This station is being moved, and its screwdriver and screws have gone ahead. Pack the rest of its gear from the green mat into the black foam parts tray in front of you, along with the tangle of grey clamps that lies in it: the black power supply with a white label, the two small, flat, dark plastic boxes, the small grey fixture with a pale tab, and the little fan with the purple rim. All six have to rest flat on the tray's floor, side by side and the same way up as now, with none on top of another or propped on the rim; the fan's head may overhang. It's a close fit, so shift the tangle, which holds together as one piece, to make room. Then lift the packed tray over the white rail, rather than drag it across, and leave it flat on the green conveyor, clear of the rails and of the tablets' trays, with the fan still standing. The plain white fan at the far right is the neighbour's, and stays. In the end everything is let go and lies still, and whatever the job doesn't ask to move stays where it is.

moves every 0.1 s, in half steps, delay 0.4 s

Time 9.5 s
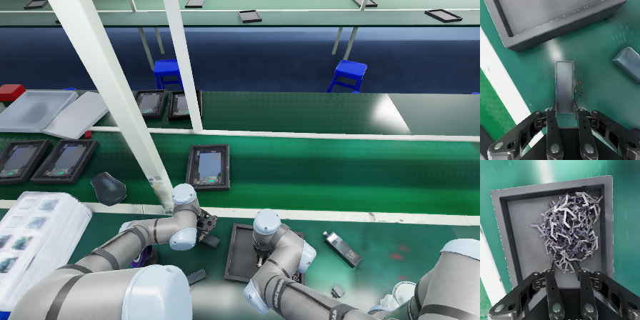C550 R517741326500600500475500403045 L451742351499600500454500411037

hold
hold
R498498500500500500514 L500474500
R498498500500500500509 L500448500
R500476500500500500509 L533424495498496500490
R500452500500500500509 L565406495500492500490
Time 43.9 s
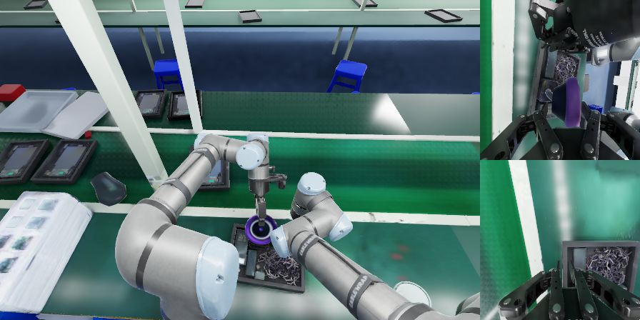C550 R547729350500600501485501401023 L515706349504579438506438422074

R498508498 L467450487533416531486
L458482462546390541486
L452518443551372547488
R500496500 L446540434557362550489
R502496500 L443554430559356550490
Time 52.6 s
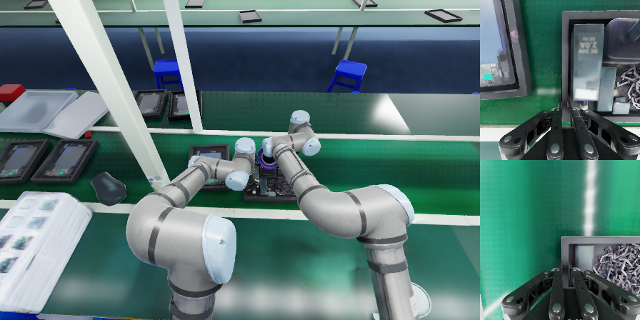C550 R559740441500600500496500400022 L502739401500600500600500497021

R508406503 L494410501
R518374498502500500511 L482378498500500500511
R527350493502500500511 L472354495500500500511
R535336469502500500520 L465338472502500500520
R539328448502500500520 L457332451502500500520
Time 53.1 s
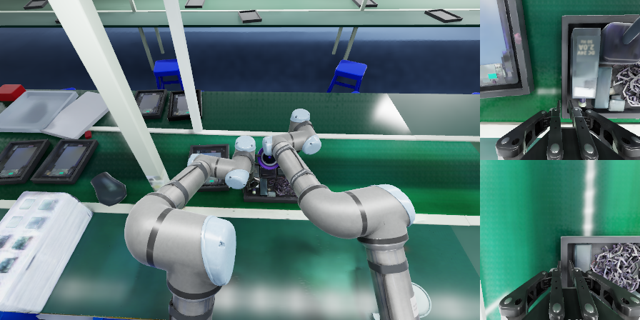C550 R559735441500600500496500400021 L501735401500600499600500497020

R541340416502500500519 L454342419502500500518
R539354389502500500517 L453358393500500500517
R533384389500500500514 L457388391500500500513
R527408394500502500512 L464412396500500500512
R518438423500502500505 L475442425500500500505
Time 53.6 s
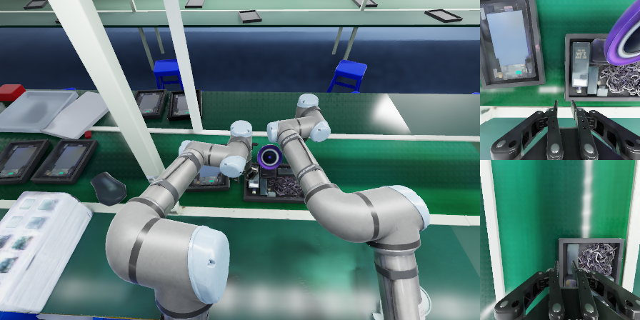C550 R563713437500600500496500400040 L497712398500600500600500497039

R511462451 L485464450
R507478473 L491482473
R503488486 L495490485
R503492494 L497496494
R502494498 L498498496
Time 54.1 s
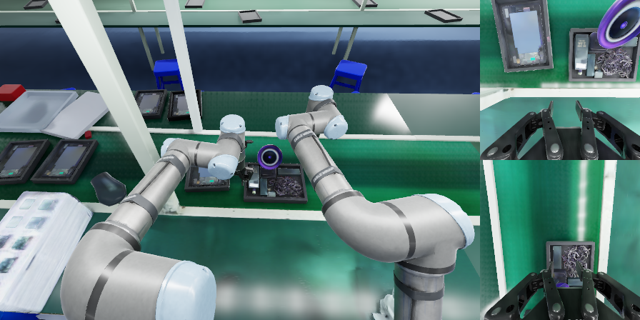C550 R568698422500600500496500400054 L491698383500600500600500497052

R502494500
R502496500
hold
hold
hold
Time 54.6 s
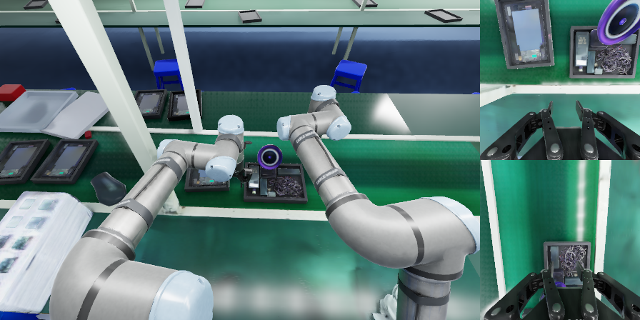C550 R568697421500600500495500400053 L491697382500600500600500497052

hold
hold
hold
hold
hold
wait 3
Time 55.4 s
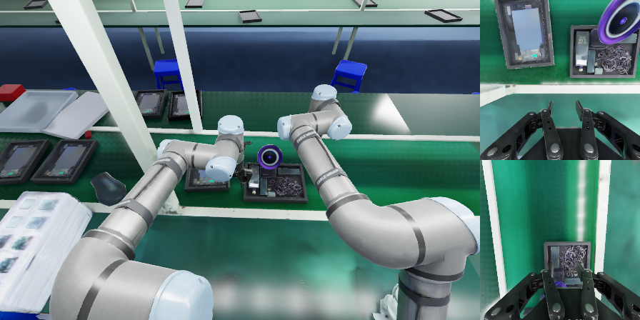C550 R568697421500600501495501400053 L491697382500600500600500497052

hold
hold
hold
hold
hold
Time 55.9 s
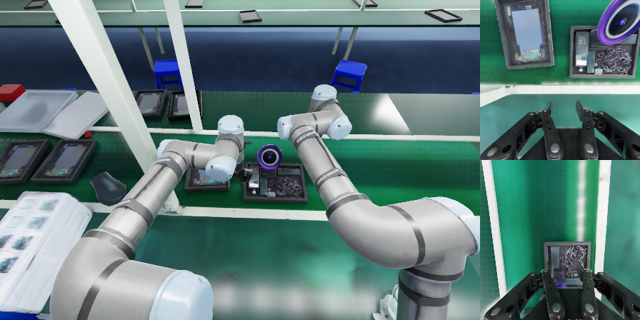C550 R568697421500600500495500400053 L491697382500600500600500497052

done
